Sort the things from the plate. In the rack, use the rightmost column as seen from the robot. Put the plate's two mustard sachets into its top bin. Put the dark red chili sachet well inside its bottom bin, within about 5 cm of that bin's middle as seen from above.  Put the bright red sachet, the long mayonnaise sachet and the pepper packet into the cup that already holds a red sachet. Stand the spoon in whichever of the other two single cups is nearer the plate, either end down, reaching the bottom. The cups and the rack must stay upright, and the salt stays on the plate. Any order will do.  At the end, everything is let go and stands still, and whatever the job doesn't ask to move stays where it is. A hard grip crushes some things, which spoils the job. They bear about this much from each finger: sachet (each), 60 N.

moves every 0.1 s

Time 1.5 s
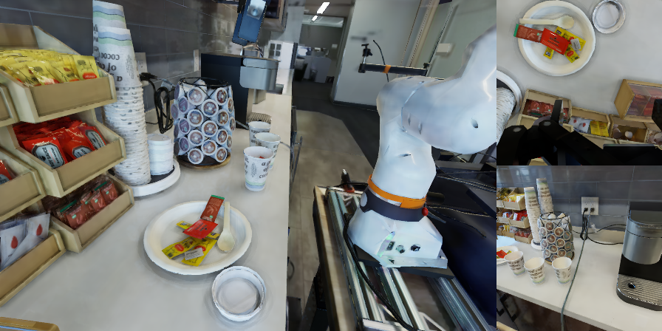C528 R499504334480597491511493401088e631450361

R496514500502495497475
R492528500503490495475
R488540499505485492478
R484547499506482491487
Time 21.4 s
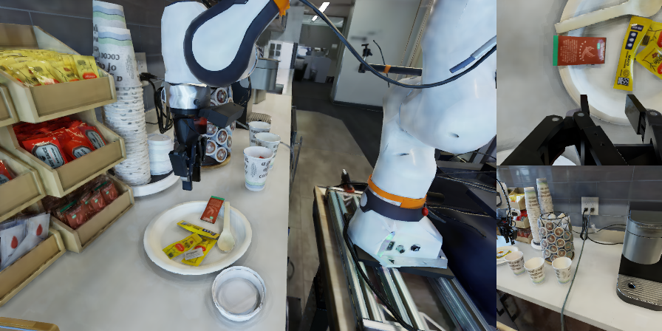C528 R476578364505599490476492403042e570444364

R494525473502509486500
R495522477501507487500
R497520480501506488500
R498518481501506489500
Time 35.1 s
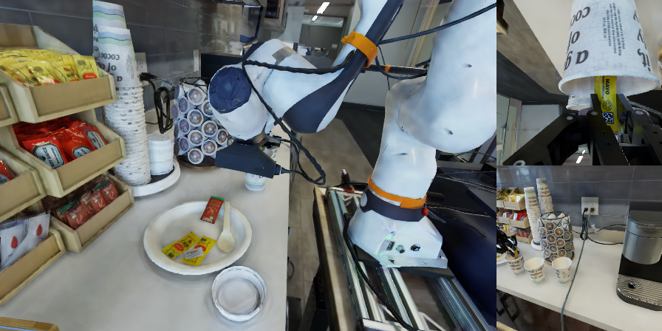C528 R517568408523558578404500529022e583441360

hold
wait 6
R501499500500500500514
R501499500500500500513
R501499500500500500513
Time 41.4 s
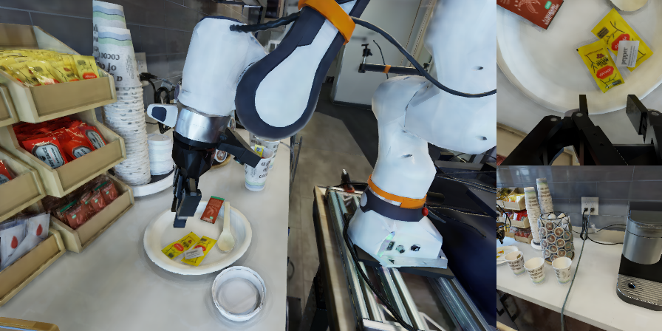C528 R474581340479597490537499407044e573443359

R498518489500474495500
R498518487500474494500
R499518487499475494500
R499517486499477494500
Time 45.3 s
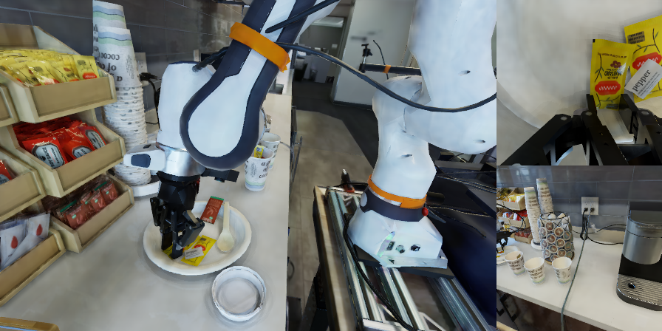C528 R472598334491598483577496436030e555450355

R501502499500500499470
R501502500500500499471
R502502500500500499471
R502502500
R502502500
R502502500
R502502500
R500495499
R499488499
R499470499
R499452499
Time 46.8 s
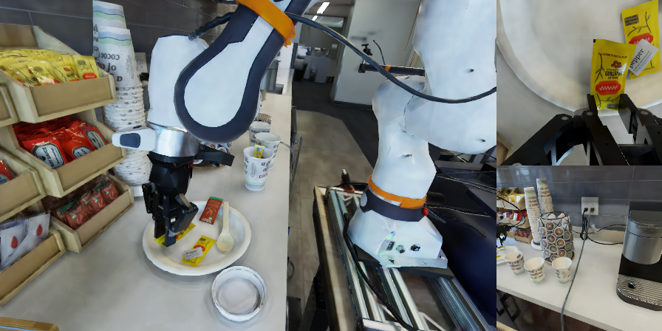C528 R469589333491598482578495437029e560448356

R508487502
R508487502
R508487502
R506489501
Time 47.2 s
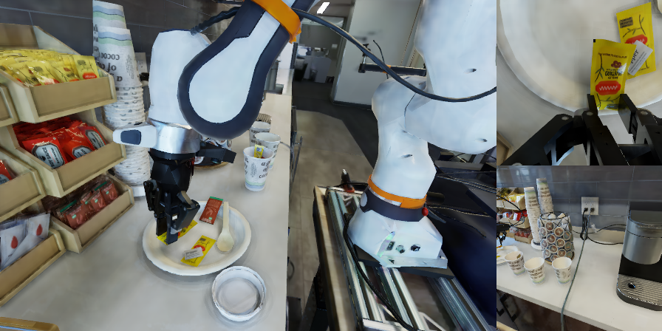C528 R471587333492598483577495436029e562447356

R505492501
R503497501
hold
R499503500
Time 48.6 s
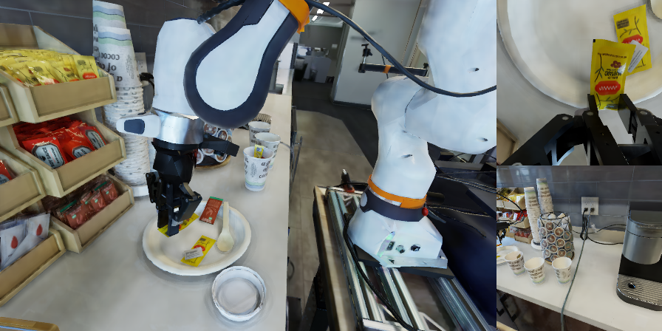C528 R470582335489598482575496434028e567445358

R480431522491510511490
R481420524490511512490
R484416524489511512490
R485416522489512513490
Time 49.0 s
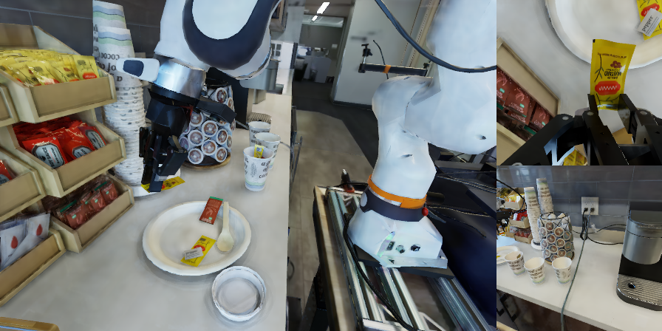C528 R461562343475594477567500426028e578442362

R484418521489512513490
R482421518489514514490
R479423516489515515490
R475428512489517517490
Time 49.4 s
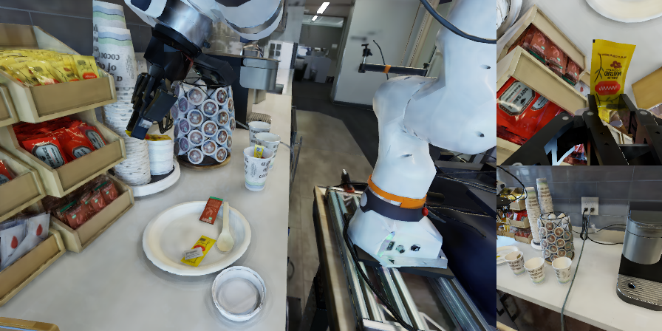C528 R454539349458587473556502417028e590441365

R471432510490518519490
R469440507491519520490
R469446503492520520490
R468452498492520520490
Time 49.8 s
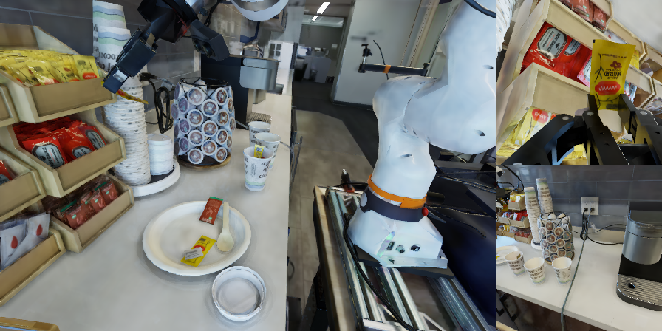C528 R444521352437574477539504408028e594441365

R468456495493520520490
R467459495493520520490
R466462496493520519490
R463464497494520519490
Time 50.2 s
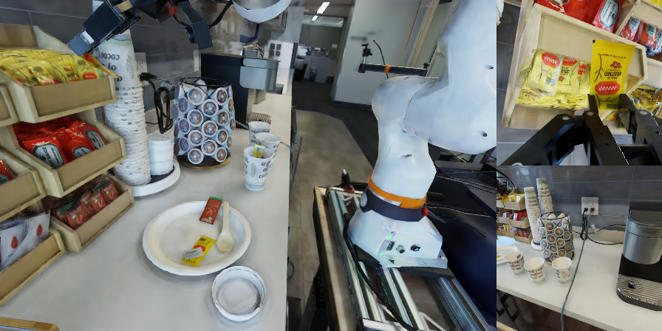C528 R436508350420558486520504402028e592441363

R460465498494520519490
R455472499495517518490
R450479502495515516490
R452486505497511512490
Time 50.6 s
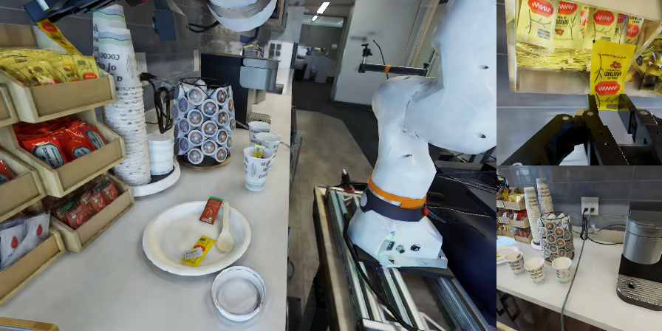C528 R425499348410543496504501400028e582442360

R453493505498507510490
R456497504499505508490
R461500505500503506490
R467501504500503505490
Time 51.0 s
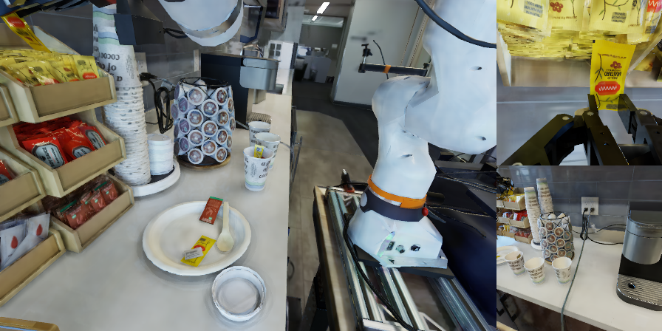C528 R414499349407538499501500400028e571444358

R476499502500502504490
R481500502500502504490
R484501502500501503490
R486503504
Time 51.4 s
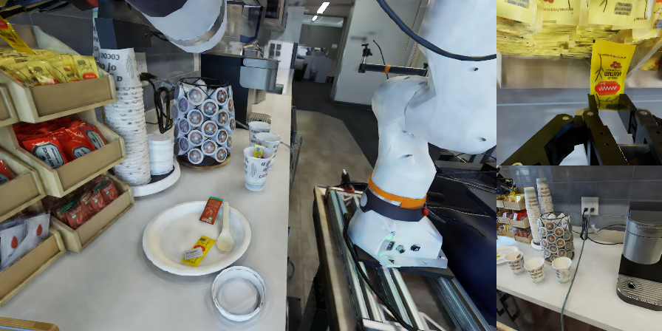C528 R409499348407536499501499400028e566445357

R486504505
R487504507501502502490
R487503506501502503490
R487503506501502503490
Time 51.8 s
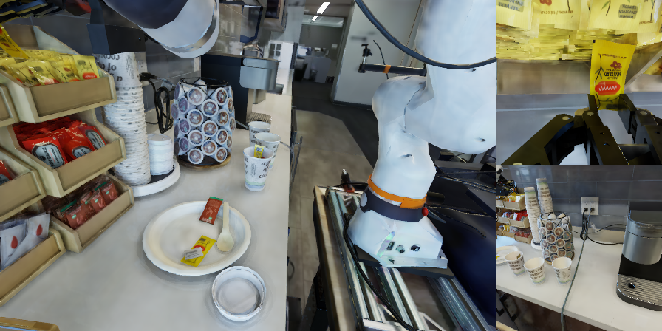C528 R407501348407536500500500400028e563447357

R490502506
R492500506
R494499506
R496498506
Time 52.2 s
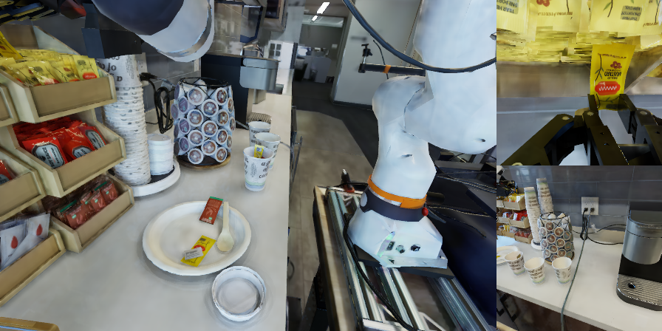C528 R405502348407536500500500400028e561447357

R496498506
R497498506
R497499505
R498500503
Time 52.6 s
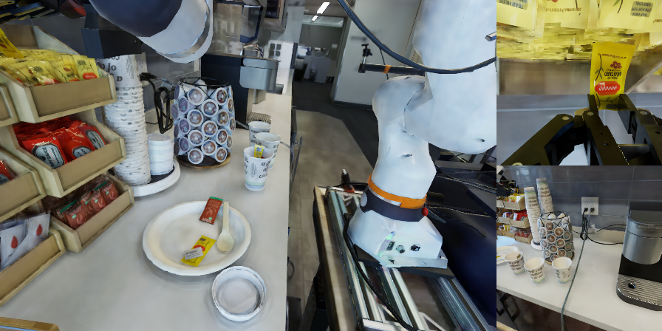C528 R404501350406534501499500400028e561448357

hold
hold
R500499498
R501499498
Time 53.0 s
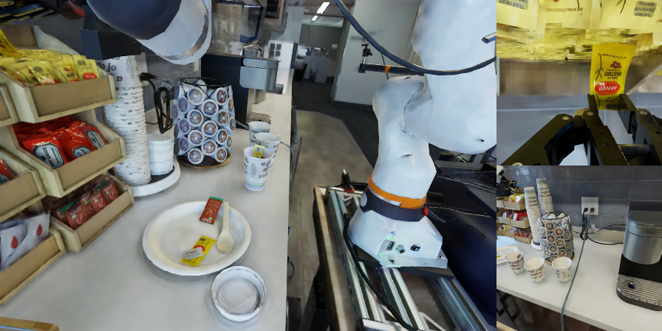C528 R404501350406534501499500400028e560448357

hold
hold
hold
hold
R501500500500500499517
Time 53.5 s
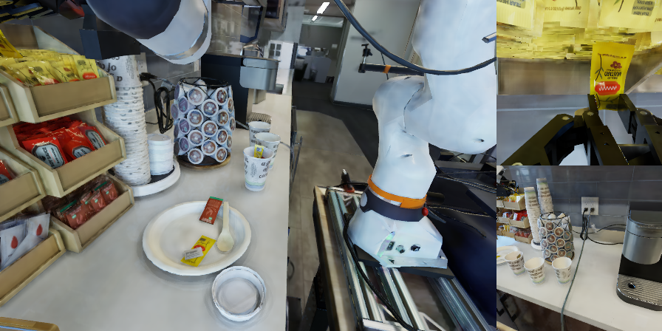C528 R404501350406534501499500400028e560448357

R501500500500500499517
R501500500500500499517
R501500500500500499510
hold
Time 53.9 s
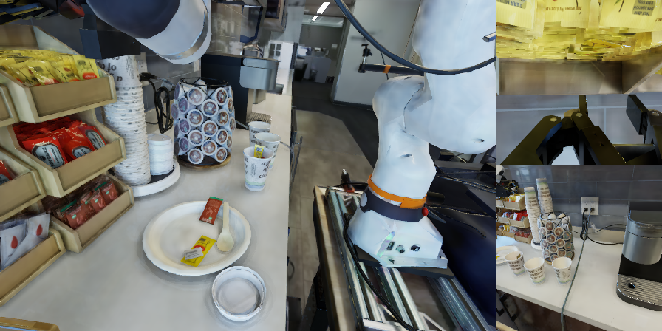C528 R404501350406534501498500400045e560448357

hold
hold
R501500498
R501500498
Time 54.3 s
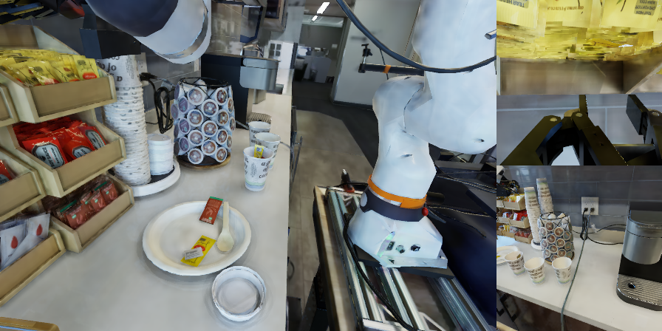C528 R404501350406534502498500400045e560448357

R501500498
hold
hold
hold
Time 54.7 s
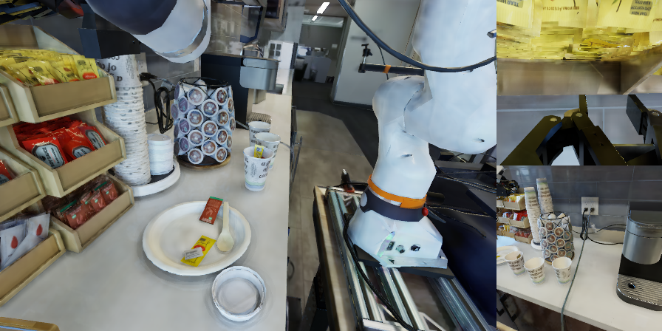C528 R404501349406534501499500400045e560448357

hold
R516499502
R531497502
R533498501
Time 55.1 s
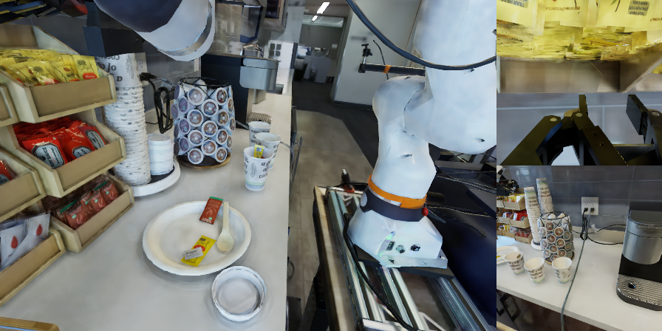C528 R406501349406535501499500400045e563447357

R543498500
R550499499
R549500500500499500500
R552506497501497499490
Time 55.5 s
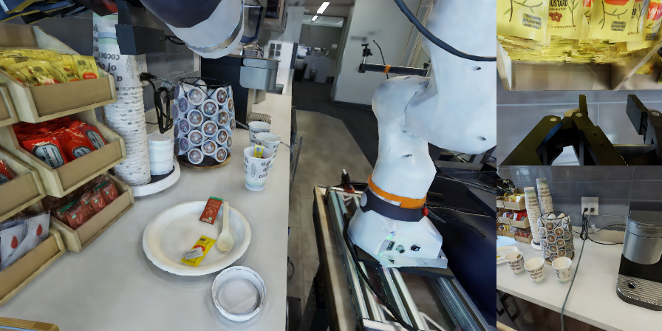C528 R417500349407536500500500400043e572444358

R553512495500496497490
R553517492500494496492
R551525489500493494500
R548531487499492491500
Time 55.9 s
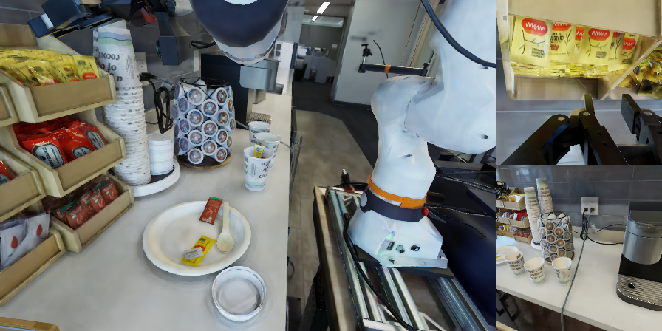C528 R430505346409540495506502400034e582442361

R546535486499492490500
R536526489499494492500
R533528490499494491500
R532531490500495489500
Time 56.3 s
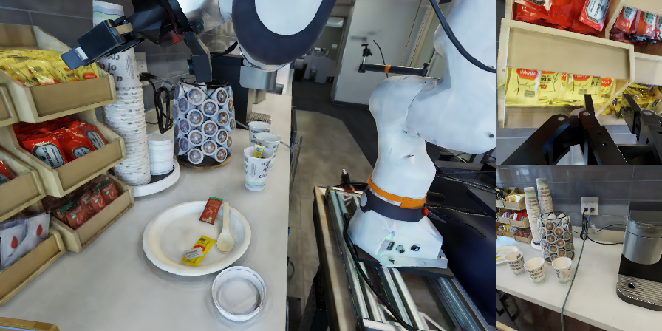C528 R439514344414550490513502401034e588441364

R533536490501494487500
R527527492500496490500
R527528492501496489500
R527531493502496488500
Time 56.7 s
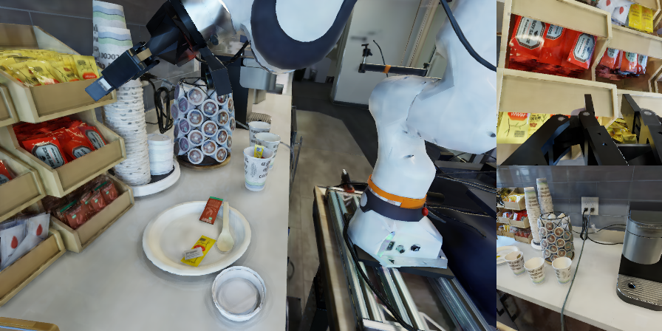C528 R447524341422561486517500401034e592441365

R528537494504495486500
R528540495505495485500
R528541498505496484500
R526539500505497484500
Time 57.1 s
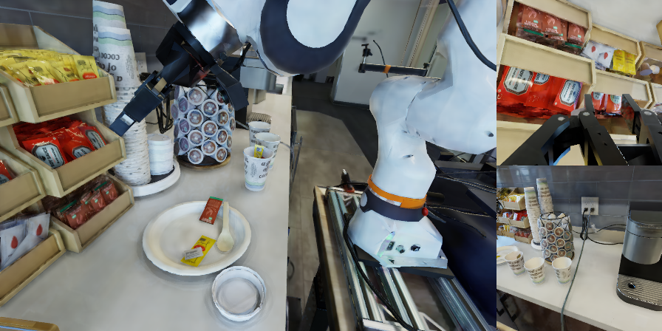C528 R455537338434574484522499402034e594441365

R525539501506497484500
R524540501506497484500
R522538502506498485500e493500497
R521541502506498484500
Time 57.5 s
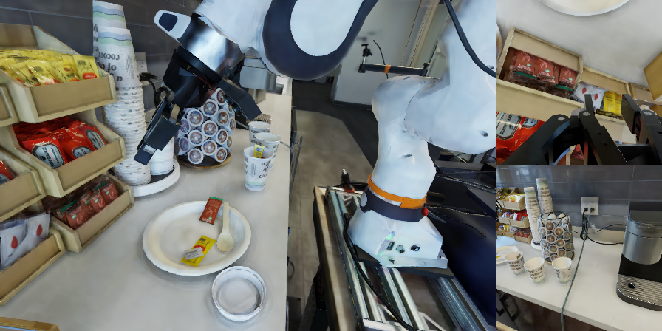C528 R463548337449585485527500404034e593441363

R520544501506499483500
R518543500505499484500
R516544499505499484500
R515544498505499484500
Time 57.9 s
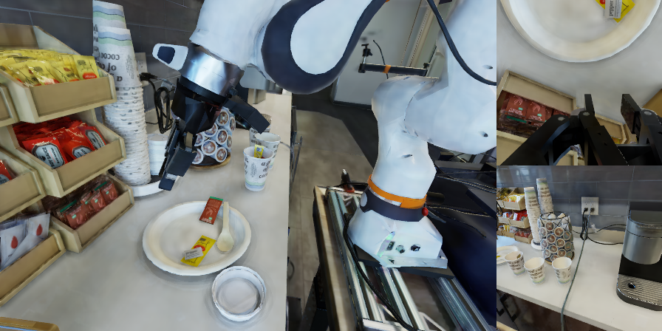C528 R471560337465593488530499405034e590441363

R513543496505499484500
R512544495505499484500
R511543495505499484500
R509541495505499485500
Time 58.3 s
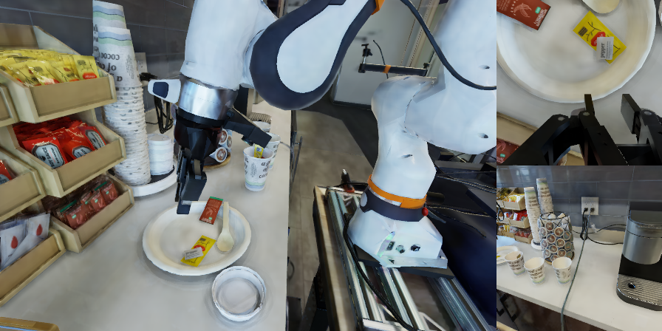C528 R478572336482598491533497406034e583441361

R505533496505500488500
R502529497505500491500
R501524498504501493500
R501521498504501494500
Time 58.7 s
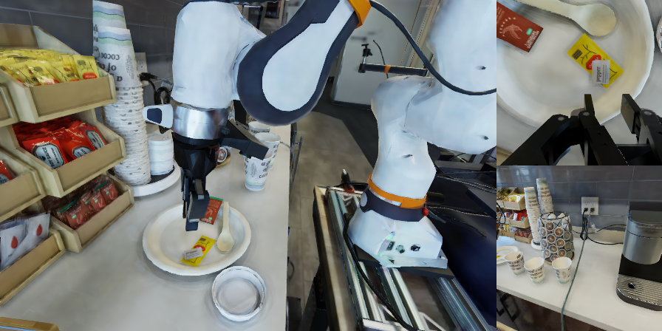C528 R482580335493599493535496406034e576443359

R500519499504501494500
R499516499504501495500
R498515499503502496500
R497514499503502497500
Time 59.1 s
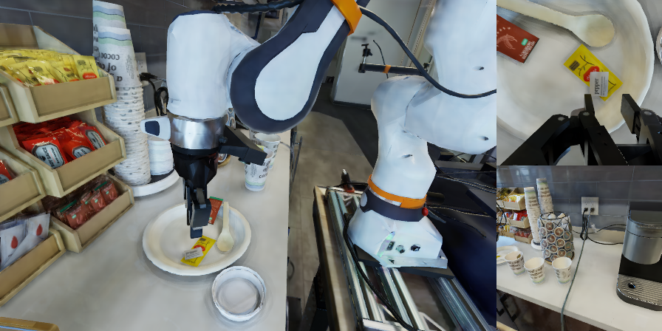C528 R483583335498600494536495407034e573443358

R498514499503502497500
R498513499503502497500
R496511499503502498500
R495508499503502499500
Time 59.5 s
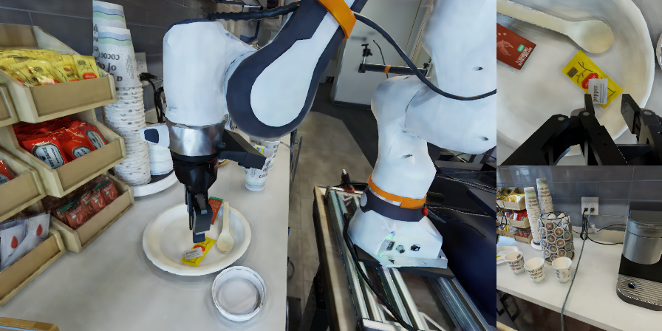C528 R485585334501600495536495407034e571444358

R494506500503502500500
R494505500502502500500
R494505500502502500500
R494505500502502500500
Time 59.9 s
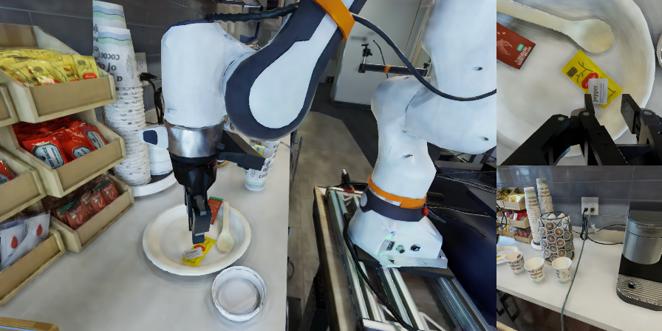C528 R484586334501600495536495407034e570444357

R495504500502502500500
R496504501
R497502501
R498501502
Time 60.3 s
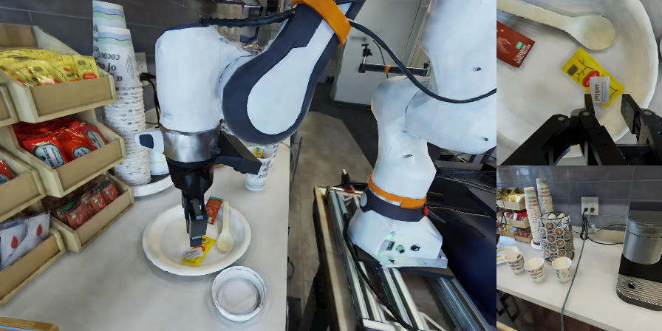C528 R483587334502600497534496406034e568445357

R499499502
R500499502
hold
hold
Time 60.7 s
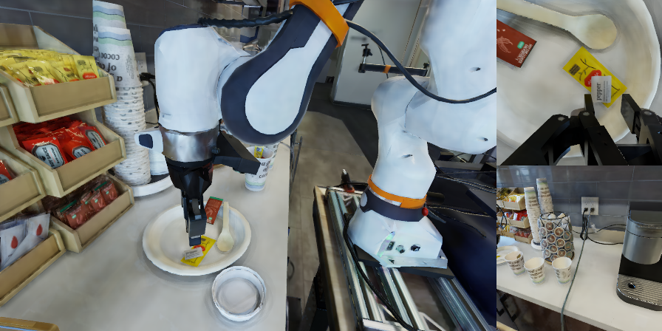C528 R483587334502600497534497406034e568445357

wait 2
R501509500
R501519500
R501526500
R501531500
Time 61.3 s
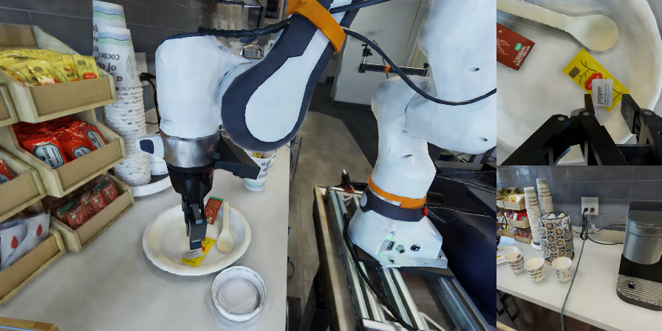C528 R483590334502600497534497406034e565446356

R501528500
R500523500
R501516500
R502511500
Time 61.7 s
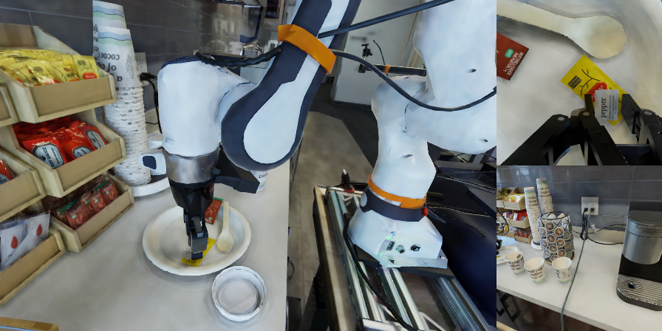C528 R484596334502600497534497406034e561448355

R502507500
R502505501
R502504501
R502504501
R502504501
